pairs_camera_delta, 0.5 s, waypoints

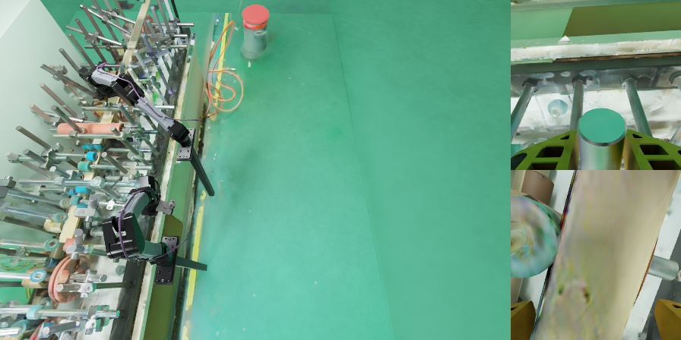R -858 -444 1431, -12 12 99, 96 -25 15, 75. L -502 195 1163, -26 41 87, -6 90 -44, 24. Camera 2034, 0 -42 -91

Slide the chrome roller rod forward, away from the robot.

R: position x=-8 y=+1 z=+0 rotation rx=+1.1 ry=-0.6 rz=+1.7 grip=-1 | L: position x=+0 y=+0 z=+1 rotation rx=+0.0 ry=-0.3 rz=-0.7 grip=-24
